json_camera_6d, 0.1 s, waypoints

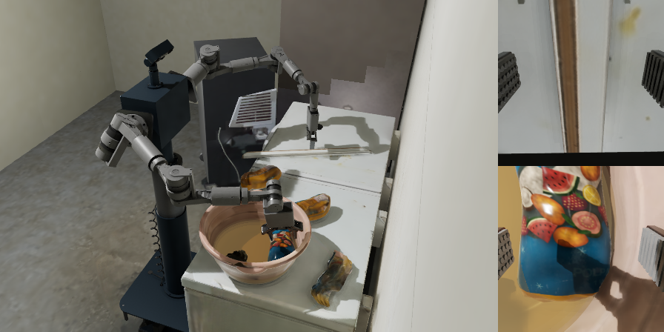R 128 260 1634, 16 61 77, 99 -10 -12, 79. L 318 -113 2309, 1 82 57, 6 56 -82, 79. Camera 1269, 0 -83 -56
{"right": {"position": [0.128, 0.260, 1.634], "rotation": [-0.002, -0.784, 0.620, 0.988, -0.099, -0.122], "gripper": 0.079}, "left": {"position": [0.318, -0.113, 2.309], "rotation": [0.998, -0.041, 0.046, 0.061, 0.564, -0.823], "gripper": 0.079}}

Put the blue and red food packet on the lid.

{"right": {"position": [0.118, 0.281, 1.661], "rotation": [-0.019, -0.849, 0.527, 0.990, -0.089, -0.107], "gripper": 0.081}, "left": {"position": [0.318, -0.113, 2.309], "rotation": [0.998, -0.041, 0.047, 0.062, 0.567, -0.821], "gripper": 0.080}}
